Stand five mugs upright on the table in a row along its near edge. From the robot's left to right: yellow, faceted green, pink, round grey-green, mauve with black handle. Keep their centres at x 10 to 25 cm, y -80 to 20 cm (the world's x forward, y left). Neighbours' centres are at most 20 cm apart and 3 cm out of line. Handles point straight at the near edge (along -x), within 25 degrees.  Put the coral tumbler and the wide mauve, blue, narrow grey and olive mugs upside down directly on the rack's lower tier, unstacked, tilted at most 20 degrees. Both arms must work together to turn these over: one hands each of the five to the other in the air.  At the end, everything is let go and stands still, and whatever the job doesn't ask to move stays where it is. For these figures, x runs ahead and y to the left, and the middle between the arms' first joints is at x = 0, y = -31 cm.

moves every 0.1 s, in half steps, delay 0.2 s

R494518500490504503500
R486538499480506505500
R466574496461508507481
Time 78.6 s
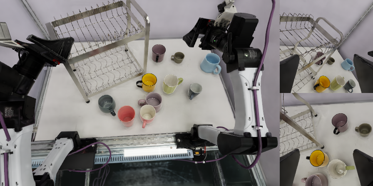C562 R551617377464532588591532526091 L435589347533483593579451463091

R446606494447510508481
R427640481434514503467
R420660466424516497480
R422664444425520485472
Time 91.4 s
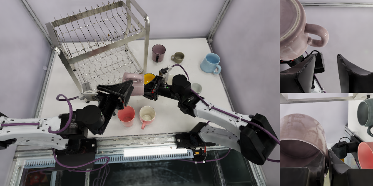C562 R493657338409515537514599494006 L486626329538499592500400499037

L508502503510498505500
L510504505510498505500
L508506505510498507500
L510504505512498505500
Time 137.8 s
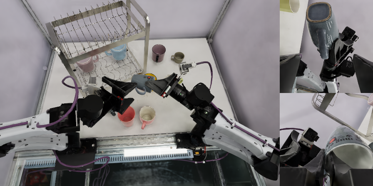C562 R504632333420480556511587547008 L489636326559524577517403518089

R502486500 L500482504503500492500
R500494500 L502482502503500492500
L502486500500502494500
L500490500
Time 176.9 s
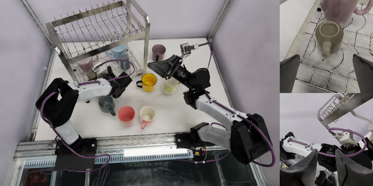C562 R507628351417463542505570571031 L436683371430525567569503572089

L522486443481496487500
L531496432469496478500
R500502502 L530480418463506479500
R502504502 L524460407459514485500
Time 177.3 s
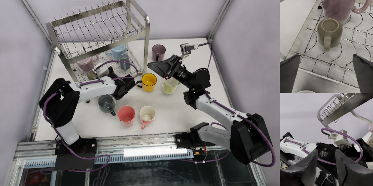C562 R507628351417463542505570571031 L440680366431529566569501572089

R489514513494504494500 L505412404466528496500
R479522521491506489500 L486368407476536502500
R452540529484508477500 L464344413476542500500
R431560539476512464500 L450340416470544498500
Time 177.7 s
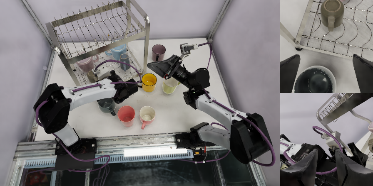C562 R506628351417464542505570571031 L445675356439542567576505565089

R408588532472512448500 L439346430465546488500
R396612521472512434500 L436354437461550481500
R402634497477508420506 L427374447463556481500
R411646480484506411506 L431388449469564484500
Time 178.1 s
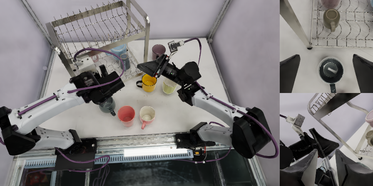C562 R493632352412479542514574566031 L440649346458551575587499549089

R437652456493500401506 L445414452480570493500
R454652437501494396500 L465424461494574496500
R484648419512486391500 L482442473504574504500
R506644408520478389500 L491450483513572509500
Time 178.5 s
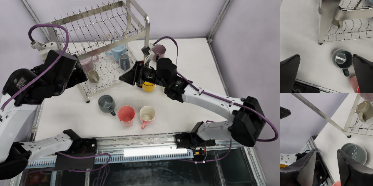C562 R476647345409516538538568563037 L424632340476562574594495534089

R537632402528470386500 L501460492519564513500
R561620402534464386500 L504464498521556513500
R578594411539458392500 L510478501517544513500
R590574420541456401500 L512484505515532509500
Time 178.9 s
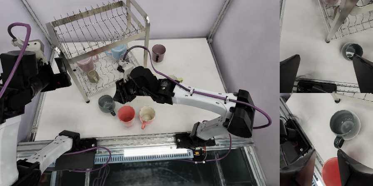C562 R470662328420554527552539576038 L416627335489561578599498515089

R584552444536462418500 L515486509512524505500
R573536461530470436500 L515486509510516501500
R553524484521482459500 L513478509512512497500
R534514496514492475500 L513478509512510497500
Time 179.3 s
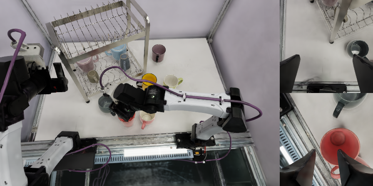C562 R476670312441578521540505592038 L415627334493559580600503506089

R524508504507498486500 L513478509512510497500
R516504507505502490500 L515478509512510497500
R514506507505502492500 L515478509512510497500
R514504507505502492500 L514480507510508497500
